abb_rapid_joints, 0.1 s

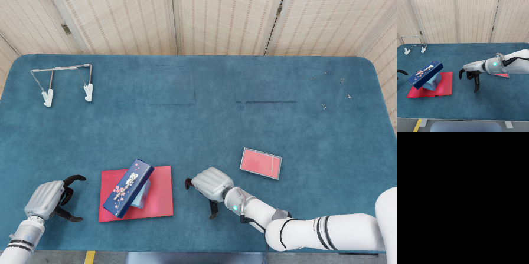R joints 61 -87 10 -97 -30 33 -43, 322 -19 55, -50 43 -75, 76 63 -15, 104, tips -23 69 135, -35 161 135, -34 87 88, -48 86 75, -63 84 62. L joints -19 -76 0 -84 68 59 -26, 331 335 41, 5 -70 -71, 100 7 1, 105, tips 13 72 134, 26 168 135, 35 91 91, 42 91 65, 60 93 55. Camera 202 -11 863, 39 0 -92, 0 -100 1
T_ROB_R: MoveAbsJ [61.5,-87.3,10.0,-97.3,-30.4,32.8,-43.0], vmax, fine, tool0;
T_ROB_R: g_MoveTo 104.0;
T_ROB_R: Set_thumb [-23.5,68.8,134.5];
T_ROB_R: Set_index [-34.6,161.2,135.5];
T_ROB_R: Set_middle [-34.0,86.9,87.8];
T_ROB_R: Set_ring [-48.4,86.0,75.2];
T_ROB_R: Set_little [-63.3,84.4,61.9];
T_ROB_L: MoveAbsJ [-18.7,-76.4,-0.3,-84.2,68.0,58.6,-25.7], vmax, fine, tool0;
T_ROB_L: g_MoveTo 105.0;
T_ROB_L: Set_thumb [13.2,71.6,134.1];
T_ROB_L: Set_index [26.3,167.9,135.0];
T_ROB_L: Set_middle [35.1,90.9,90.8];
T_ROB_L: Set_ring [42.3,91.4,65.2];
T_ROB_L: Set_little [60.1,93.0,55.2];

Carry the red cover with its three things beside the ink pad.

T_ROB_R: MoveAbsJ [62.4,-88.4,10.2,-95.5,-30.3,31.4,-42.7], vmax, fine, tool0;
T_ROB_L: MoveAbsJ [-19.0,-76.7,-0.3,-84.1,67.4,58.1,-25.3], vmax, fine, tool0;
